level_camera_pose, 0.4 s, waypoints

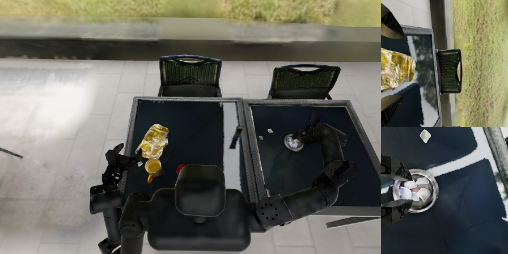R 653 1134 598, 16 93 34, 90 1 -44, 35. L -300 994 489, 27 30 91, 96 -2 -28, 94. Camera 1223, 0 86 52, 100 0 0
R663783399516593534590501456035 L425748372527530591596498472094

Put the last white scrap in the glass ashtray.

R665794399512594532593500464042
